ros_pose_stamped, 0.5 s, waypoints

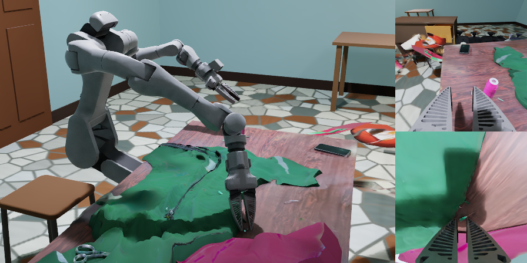R 710 -401 18, 29 -54 -79, 88 48 0, 20. L 422 472 168, 81 -11 -58, -14 -99 0, 48. Camera 1014 -1666 808, -32 88 -34, 94 34 0
right_pose: {position: {x: 0.7101, y: -0.4007, z: 0.0178}, orientation: {x: 0.484, y: 0.813, z: -0.165, w: 0.280}}
right_gripper: {position: 0.0199}
left_pose: {position: {x: 0.4221, y: 0.4722, z: 0.1678}, orientation: {x: 0.886, y: -0.063, z: 0.458, w: 0.031}}
left_gripper: {position: 0.0477}

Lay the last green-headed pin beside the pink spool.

right_pose: {position: {x: 0.7085, y: -0.4036, z: 0.0165}, orientation: {x: 0.486, y: 0.811, z: -0.167, w: 0.280}}
right_gripper: {position: 0.0061}
left_pose: {position: {x: 0.4221, y: 0.4720, z: 0.1678}, orientation: {x: 0.887, y: -0.063, z: 0.457, w: 0.031}}
left_gripper: {position: 0.0490}
